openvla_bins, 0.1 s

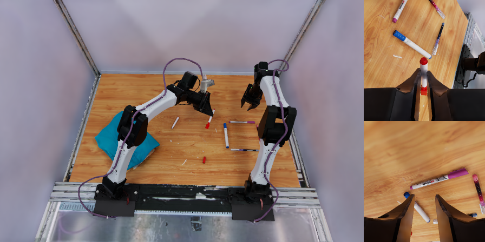R 335 -77 1049, -1 31 95, 88 45 -14, 30. L 143 -40 982, 88 31 36, 30 22 -93, 8. Camera 970, -1 -51 -86

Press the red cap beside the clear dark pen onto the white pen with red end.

139 120 133 129 129 129 91 144 133 117 148 131 123 0
